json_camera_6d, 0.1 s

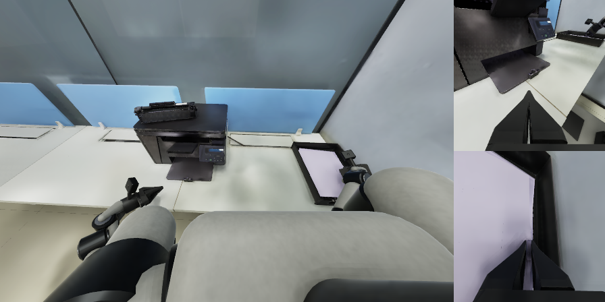R 631 109 664, 44 7 90, 87 -30 -40, 8. L -293 166 560, 67 -31 67, 72 49 -49, 0. Base. Camera 584, 0 -70 -71
{"right": {"position": [0.631, 0.109, 0.664], "rotation": [-0.244, -0.951, 0.191, 0.867, -0.302, -0.397], "gripper": 0.008}, "left": {"position": [-0.293, 0.166, 0.560], "rotation": [0.182, -0.814, -0.552, 0.718, 0.494, -0.490], "gripper": 0.000}, "base": [0.000, 0.000, 0.000]}

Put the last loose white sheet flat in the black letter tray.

{"right": {"position": [0.631, 0.109, 0.663], "rotation": [-0.243, -0.951, 0.189, 0.867, -0.301, -0.398], "gripper": 0.022}, "left": {"position": [-0.293, 0.165, 0.559], "rotation": [0.183, -0.813, -0.552, 0.718, 0.494, -0.490], "gripper": 0.000}, "base": [0.000, 0.000, 0.001]}
